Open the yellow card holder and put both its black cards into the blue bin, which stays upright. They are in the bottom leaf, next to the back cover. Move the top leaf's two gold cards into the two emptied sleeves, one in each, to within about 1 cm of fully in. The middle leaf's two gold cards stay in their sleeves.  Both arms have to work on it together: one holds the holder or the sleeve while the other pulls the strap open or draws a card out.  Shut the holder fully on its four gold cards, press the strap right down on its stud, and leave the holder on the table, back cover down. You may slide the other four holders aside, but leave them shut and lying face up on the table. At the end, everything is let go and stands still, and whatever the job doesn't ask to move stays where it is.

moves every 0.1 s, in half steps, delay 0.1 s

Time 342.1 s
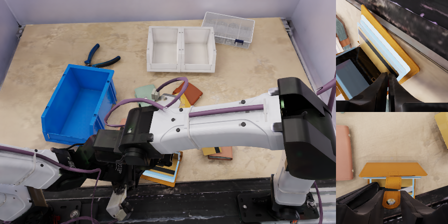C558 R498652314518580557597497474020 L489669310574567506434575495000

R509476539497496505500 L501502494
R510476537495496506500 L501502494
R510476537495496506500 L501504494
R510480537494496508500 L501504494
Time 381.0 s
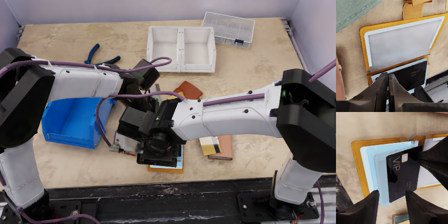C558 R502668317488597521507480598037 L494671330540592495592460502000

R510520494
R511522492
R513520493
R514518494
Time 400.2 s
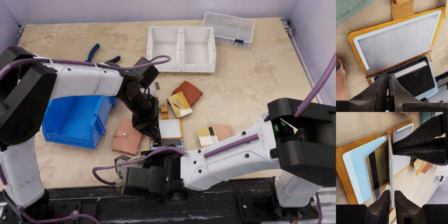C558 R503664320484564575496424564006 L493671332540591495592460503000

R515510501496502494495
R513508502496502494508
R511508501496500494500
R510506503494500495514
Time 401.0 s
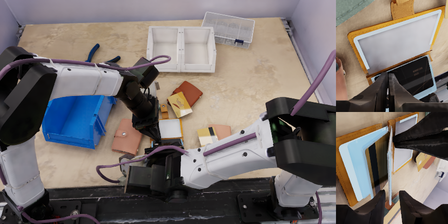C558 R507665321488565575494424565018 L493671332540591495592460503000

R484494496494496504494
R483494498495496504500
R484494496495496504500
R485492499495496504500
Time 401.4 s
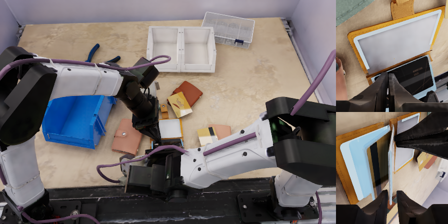C558 R507665321489566574494425566012 L493671332540591495592460503000

R485492499495496504500
R485490499497496505500
R485490499
R485488499
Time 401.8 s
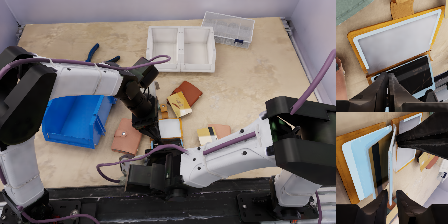C558 R507666321489567573494426567012 L493671332540591495592460503000

R485488499
R487488500
R487488500
R488490501
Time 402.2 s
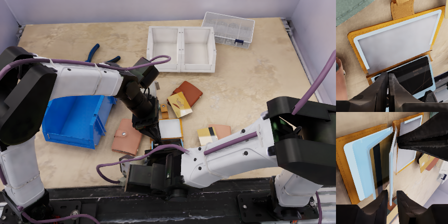C558 R506666321488567573493426567012 L493671332540591495592460503000

R491494500
R496498500
hold
hold
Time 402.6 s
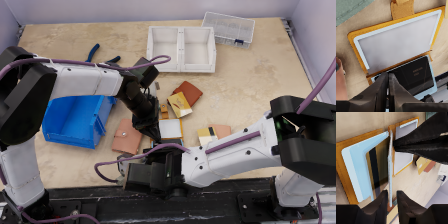C558 R505664321486567573494426567012 L493671332540591495592460503000

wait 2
R502500501503502499500
R501502503
R501502503505502498500
R504504505507502499500
R504504505508502497500
R504504505508502497500
R505506503506502496500
R506508501505502496500
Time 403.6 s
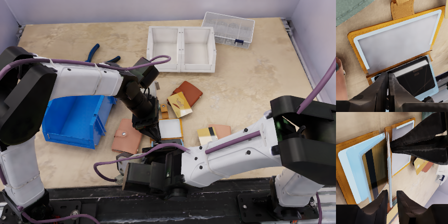C558 R504664322485565574496425566012 L493671332540591495592460503000

R506510501
R507508499
R504506500
hold
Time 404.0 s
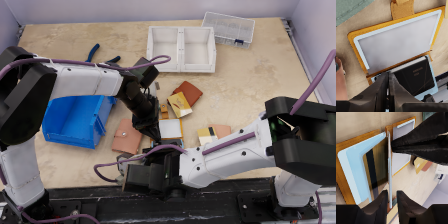C558 R505664322487565575494424564012 L493671332540591495592460503000

hold
hold
R503502499
hold
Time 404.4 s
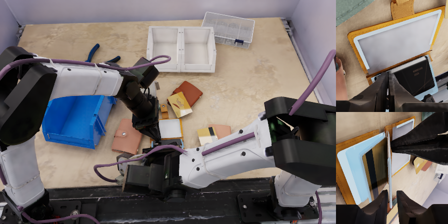C558 R505664322487564576495423564012 L493671332540591495592460503000

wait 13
R503502499
R504502497
R504504497
R502504496
R503504499500500500495
R501502498500500500495
R501502498500500500490
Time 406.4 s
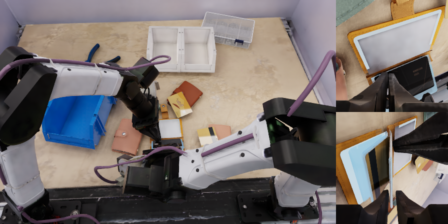C558 R505665321487564575494424564008 L493671332540591495592460503000

R500500500500500500494
R500500500500500500495
R500500500500500500495
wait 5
L491484504
L482468509
L461444509
L443422511
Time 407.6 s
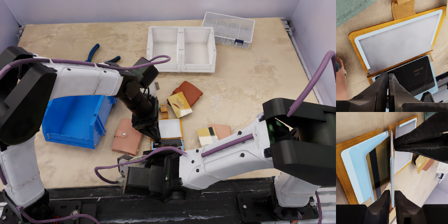C558 R505665321487564575494424564006 L492671331539592495592461503000

L419394508
L403380500505504496500
R502486505476500499495 L393378490502506496500
R505470512454500497495 L387384480499508497500
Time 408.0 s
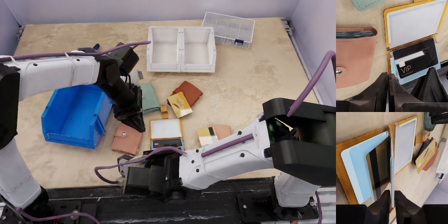C558 R505665321487564575494424564006 L480659334539592498592461505000

R503454515431500494495 L390392477496508498500
R504442518418500494495 L394398475496510498500
R498432513415496490495 L424422481511528492500
R495428504411492486495 L452442489527544487500
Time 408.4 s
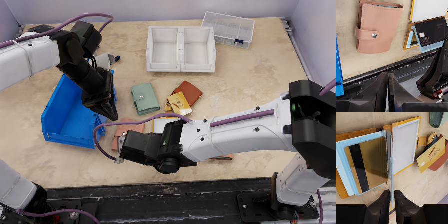C558 R506660326493582556498443582006 L463644335539592500592461506000

R498424499410490483495 L483462498541558481500
R502430496409490480495 L496472512551564479500
R511426483426492491495 L502478521556564479500
R515410472445498503495 L504484531562562480500
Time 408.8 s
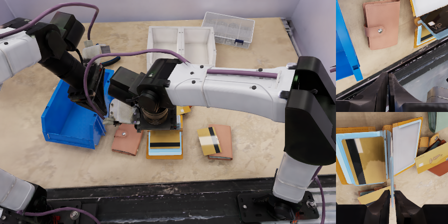C558 R503649332497597524499476597006 L459639335545589505587457478000

R514390464460502516495 L507482539565562482500
R505376469470506523495 L509478543567562483500
R500378487477508536495 L511472548571560485500
R504382505481510542495 L511472548573560486500
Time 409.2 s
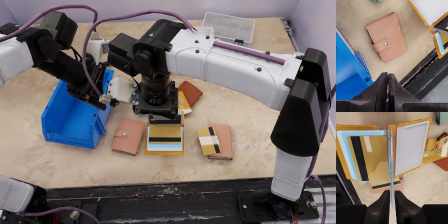C558 R503636331494599508502492600006 L458638340554583515574462444000

R514394530487504556495 L512468547573558488500
R515396550495498572495 L511462548577558490500
R509416545512470569495 L513458549579556491500
R493436535526446558495 L513456549580556494500
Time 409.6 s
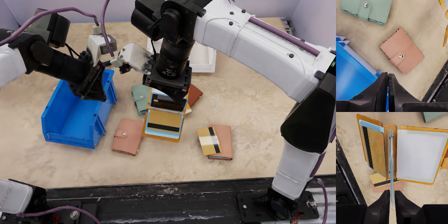C558 R506627336479598503512499599006 L459635345560576524558479421000

R477458522538426544495 L514452548581554496500
R464468522544418541495 L515446546582552497500
R470470532548418538495 L514442543581552499500
R475462536553418541495 L515438541583550500500
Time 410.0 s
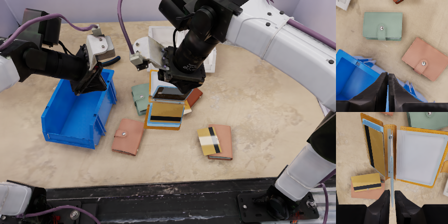C558 R509624341461592506487488598006 L459630352568565533535512407000

R476452542557418543495 L514434539584548503500
R473450540557416543495 L515434532586546504500
R469450538557416543495 L514430530585546505500
R468452535557414543495 L515426528587544506500
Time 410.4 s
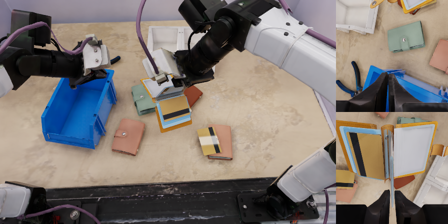C558 R511624346450586509458468585006 L460623356574554540515545412000

R471454535558418545495 L515424523588542509500
R471452535559422551495 L514424516587540511500
R471452539562434563495 L514420512588538512500
R469452543562444577495 L512416511588538512500
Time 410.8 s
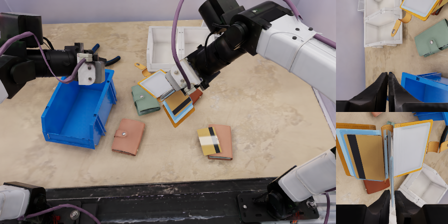C558 R512627352438578506440448561006 L461615360579543544497574433000

R469450547564452586495 L512420504588536512500
R466440552566456595495 L513420497589534514500
R465432552571460597495 L512422490588532516500
R465426547576464597495 L513418488588530516500
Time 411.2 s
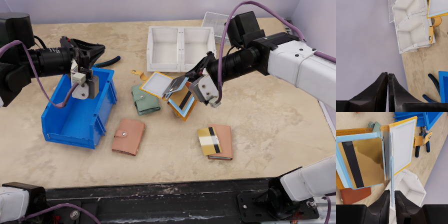C558 R513633358421561508449427546006 L462607361583533546485591462000

R468426544577468596495 L509436491567522510500
R474430543577470596495 L506458492544516507500
R482428531564474578495 L505476494524510501500
R490428515555478564495 L503484495515506501500
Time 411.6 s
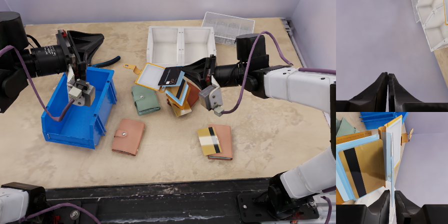C558 R510634366405527514477406524006 L464598359586523545476597496000

R496428498547478549495 L502488496510504498500
R500428487542480537495 L500490496508504497500
R500428482536482527495 L500492496505504498500
R499428484531484518495 L499494497
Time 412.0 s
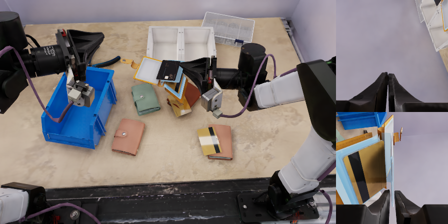C558 R509633369401508513494401514006 L464597359587522545476597500000

R501442485524486510495 L501496498
R503462486517488506495
R504472488513490505495
R503474490512492504495
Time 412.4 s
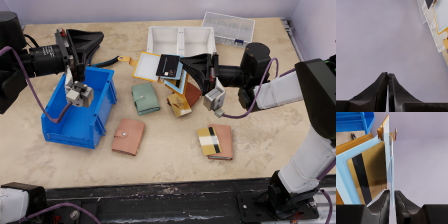C558 R509628368401502510499400506006 L464596359587521544476597502000

R501482494508494502495
R499488497
R500492500
R501492503
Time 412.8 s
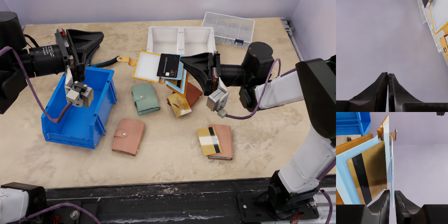C558 R509626366400500506500400503006 L464596359587521544476597502000

R502492505
R500492504
R500492504
R500492504
R500494504
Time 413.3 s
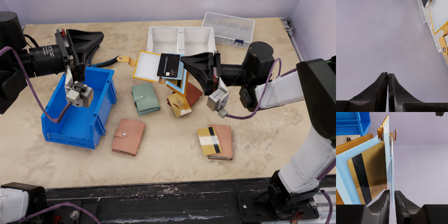C558 R509625366400500506500400502006 L464596359587521544476597502000

hold
hold
hold
hold
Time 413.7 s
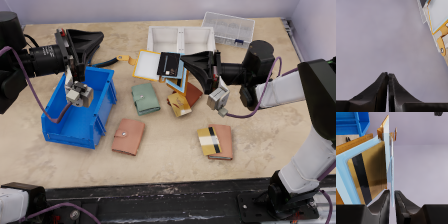C558 R509625367400500506500400502006 L464596359587521544476597502000

hold
hold
L521520504500500500514
L541542508500500500507
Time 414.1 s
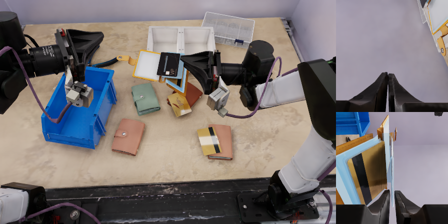C558 R509625367400500506500400502006 L464596359587521544476597502000

L559562512500498500507
L569580515
L564578519
L559564521504492497500
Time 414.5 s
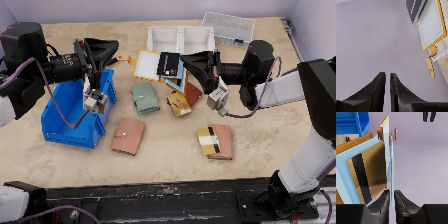C558 R509625367400500506500400502006 L473605359588523542475597500006

L538538517506492496500
L533530515506494496505
L530524511507494495505
L535532507505496496500
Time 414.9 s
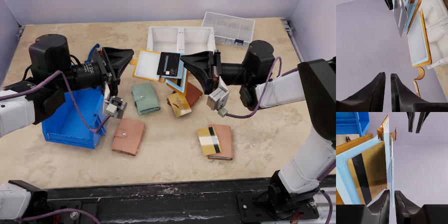C558 R509625367400500507500400502006 L479612361587523543475597500008

L531536500
L524528501
L518520500504496497500
L519520498
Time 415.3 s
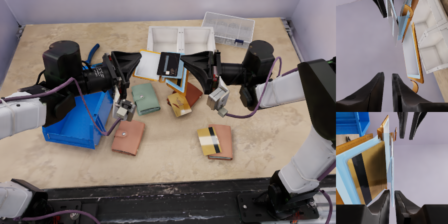C558 R509625367400500507500400502006 L484617362587522543475597501010

L517524497
L517524497
L517524497
L518524496
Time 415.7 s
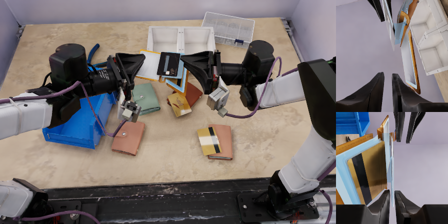C558 R509625367400500507500400502006 L486619362587522544475597501010

L514520494
L508516493
L505512494
L503510495
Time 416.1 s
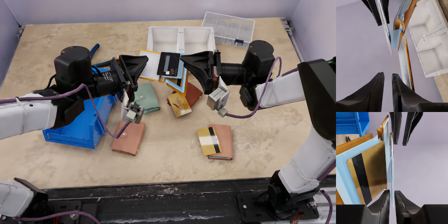C558 R509625367400500507500400502006 L487620362587522544475597501010

L504512493
L504512493
L505510494
L504506497
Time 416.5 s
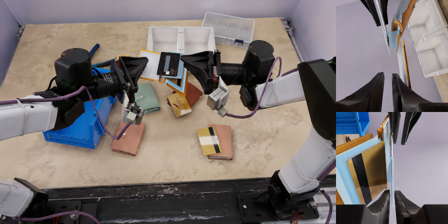C558 R509625367400500507500400502006 L487621361587522544475597501010

hold
hold
hold
hold
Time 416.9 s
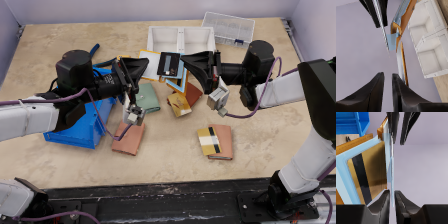C558 R509625367400500507500400502006 L488621361587521545476597501010

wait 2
L507504499498500490500
L514506498497500480500
L514504498497500480500
L517494497498500477500
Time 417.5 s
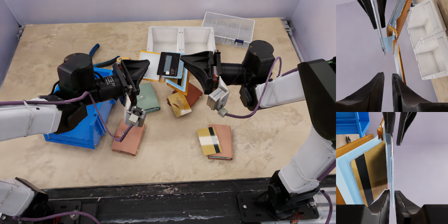C558 R509625367400500507500400502006 L489624361587519544479598499010

L516478499502500474500
L516476499504500475500
L516482499502500479500
L516480499504498484500
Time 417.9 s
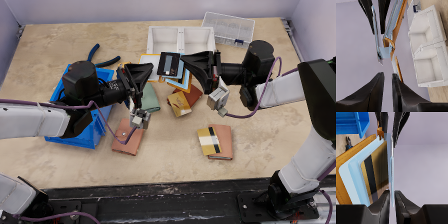C558 R509625367400500507500400502006 L491625361589513544487599497010

L512480499504498488500
L506484501504498493500
L502486501503500495500
L503490499
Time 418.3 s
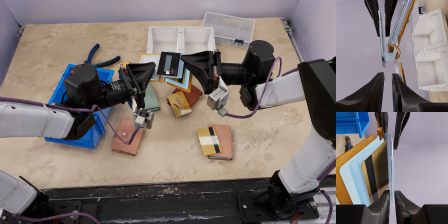C558 R509625367400500507500400502006 L492624361589508545493600497010

L503490499
L503492499
L503494499
L503496499
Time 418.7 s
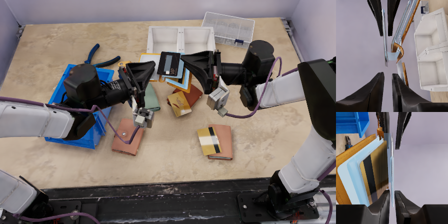C558 R509625367400500507500400502006 L492623361589506545494600498010

L503498499
hold
hold
hold
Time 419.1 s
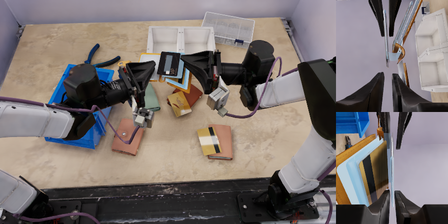C558 R509625367400500507500400501006 L492623361589506545495600498010

hold
L506498501
L512498499
L516498499501500498500
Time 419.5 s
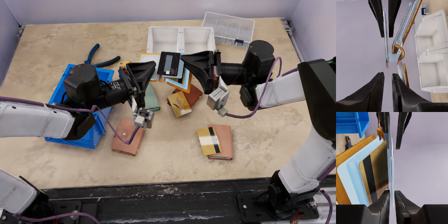C558 R509625367400500507500400501006 L493623360590506544494600498010

L517494502
L511492505502496496500
L507488508502494496500
L503488511502494496500
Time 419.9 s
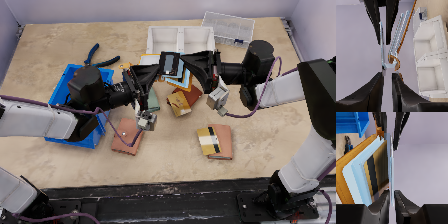C558 R509625367400500507500400502006 L495624359590506542495600498010

L501488512502494496500
L499488511502494496500
L499488511
L499488511
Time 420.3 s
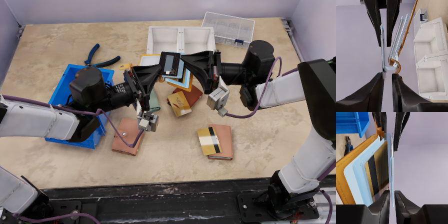C558 R509625367400500507500400502006 L496624359590505542495600497010

L499488511503496499490
L498488508503498499490
L500492504
hold
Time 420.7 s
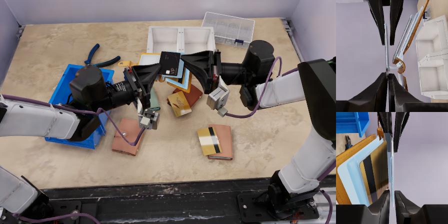C558 R509625367400500507500400502006 L496623360590504544496600498000

hold
hold
hold
hold
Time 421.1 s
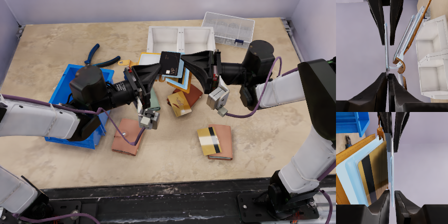C558 R509625367400500508500400502006 L496623360590504544496600498000

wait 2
L491498500
L484498501
L474498502
L461498505
L454498506
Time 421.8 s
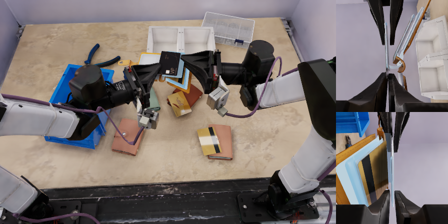C558 R509625367400500507500400502006 L495623360590505543496600498000

L451498504
L451500504
L459502501500494500500
R500504500 L462504499500494500500
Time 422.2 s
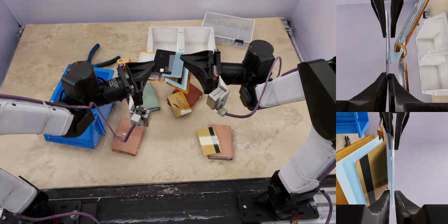C558 R509624367400500507500400501006 L492622361591504541496600498000

R500504500 L462504499500494500500
L460504500500494500500
L457504500500494500500
R502504501 L462504501500494500500
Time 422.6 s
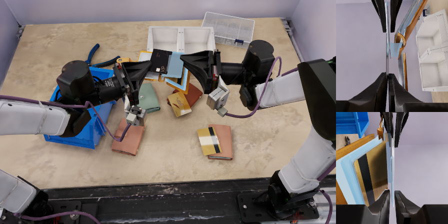C558 R509624367400500507500400501006 L489622362591504541496600498000

L470504498500494500500
R502504501 L475504496498494499500
L478504495498494499500
R500504500 L480504494498494499500
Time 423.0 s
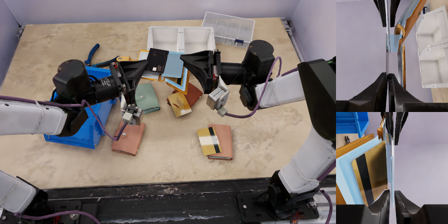C558 R509624367400500507500400501006 L487622362591505541496600499000

L480504494498494499500
L485506494
R500504500 L496508495
L500510496
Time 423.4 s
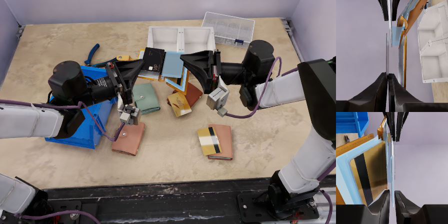C558 R509624367400500507500400501006 L484622362590504544496600499000

L501506498
L503506499
L503504499
L503504499
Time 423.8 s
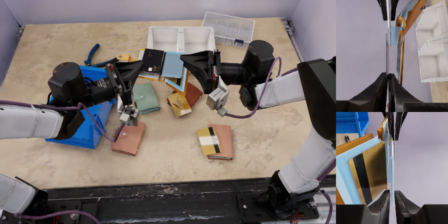C558 R509625367400500507500400501006 L484622362590504544496600498000

L503504499
L503504499
L503504499
L503504499
L503504499
L503504499
L502504501
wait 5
L491472500503500504500
L483446498504500506500
